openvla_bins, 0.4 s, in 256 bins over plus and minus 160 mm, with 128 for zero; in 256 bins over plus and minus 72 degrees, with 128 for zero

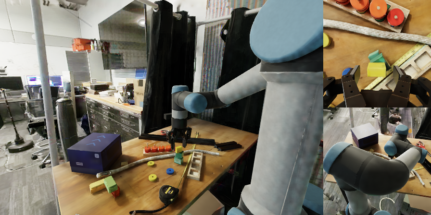R 87 195 734, 1 97 23, 90 -11 42, 57. Camera 461, -1 -97 -24

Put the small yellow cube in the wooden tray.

128 128 128 128 128 128 50
